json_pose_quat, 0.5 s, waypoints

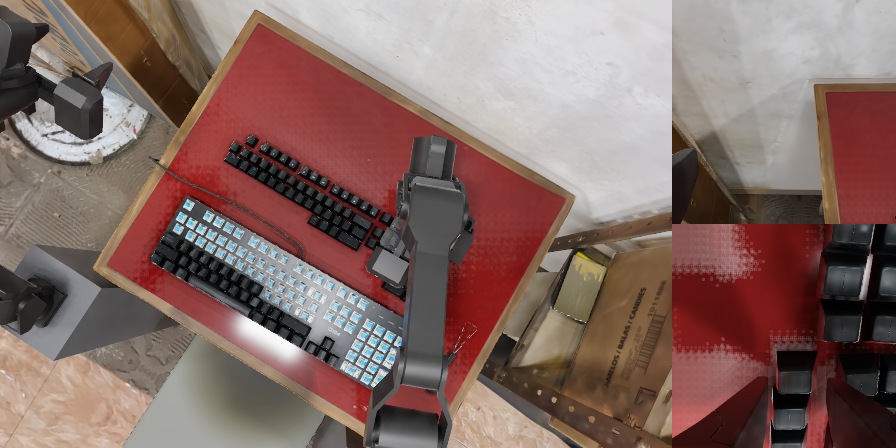R 418 -134 27, 0 0 -100, -100 -5 0, 23. L 352 320 290, 78 3 -63, 2 -100 -2, 86. Camera 292 -84 890, 8 6 -99, 53 -85 0
{"right": {"position": [0.418, -0.134, 0.027], "rotation": [0.001, -0.725, 0.689, 0.002], "gripper": 0.023}, "left": {"position": [0.352, 0.320, 0.290], "rotation": [0.014, -0.902, -0.003, -0.432], "gripper": 0.086}}

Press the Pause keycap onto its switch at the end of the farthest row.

{"right": {"position": [0.418, -0.135, 0.015], "rotation": [0.001, -0.727, 0.687, 0.003]}, "left": {"rotation": [0.013, -0.901, -0.004, -0.433]}}
